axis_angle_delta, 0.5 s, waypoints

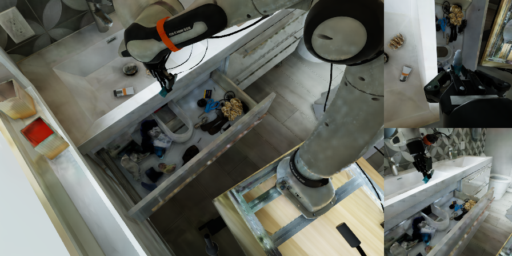R 459 278 83, -20 -13 -97, -95 -22 23, 27. Camera -33 451 789, 39 -22 -89, -49 -87 0

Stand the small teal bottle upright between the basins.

position: 14.2 -16.6 -0.5; rotation: -0.88 -0.43 0.18 34.4; gripper: 0.1
